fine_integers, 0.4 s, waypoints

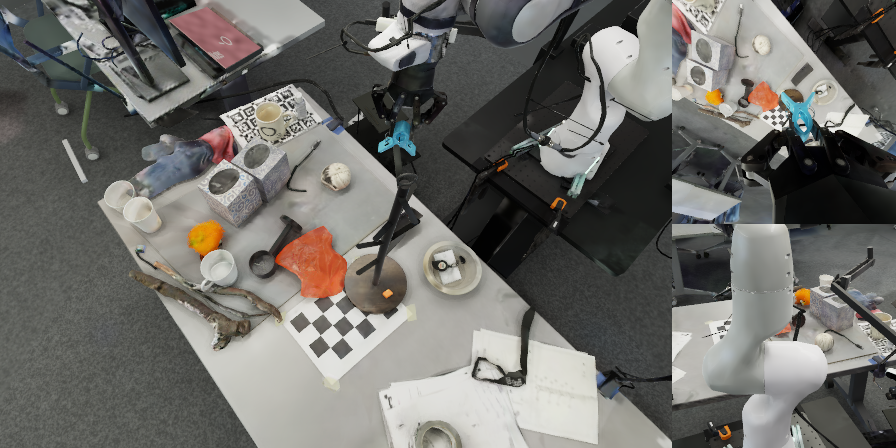R 556 -215 466, 16 11 -98, -62 78 -2, 33. Camera 1023 101 1128, -31 -34 -89, -73 68 0
55589,-21496,46555,-9709,27845,689,3277

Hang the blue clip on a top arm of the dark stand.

59183,-21860,52429,-13269,26052,1654,2
